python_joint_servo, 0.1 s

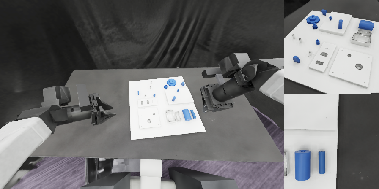R joints -1 99 86 -64 -1 -4, 325 -255 122, 21 2 -98, 5 -100 -1, 42. L joints 11 89 61 -35 61 61, 344 182 130, 37 -82 -43, -91 -41 0, 35. Camera 157 37 547, 54 1 -84, -4 -100 -4
right.servo_j([-0.019, 1.733, 1.498, -1.119, -0.023, -0.066])
right.gripper.move(0.042)
left.servo_j([0.184, 1.554, 1.061, -0.615, 1.070, 1.058])
left.gripper.move(0.035)

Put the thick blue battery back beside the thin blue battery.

finish()
